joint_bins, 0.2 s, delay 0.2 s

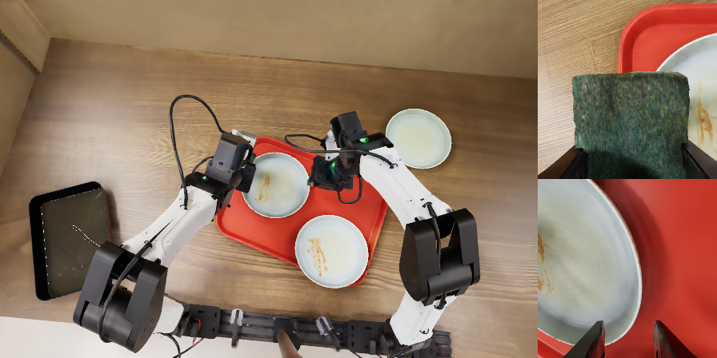R joints 20 116 83 -51 -21 21, 351 -51 70, -4 38 -93, 1 -93 -38, 27. L joints -18 92 51 -15 -4 -2, 371 141 94, 54 -11 -83, -23 -97 -2, 45. Camera 74 51 924, 31 2 -95, 9 -100 1

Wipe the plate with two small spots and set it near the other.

128 128 128 128 128 128 78 128 128 128 128 128 128 94
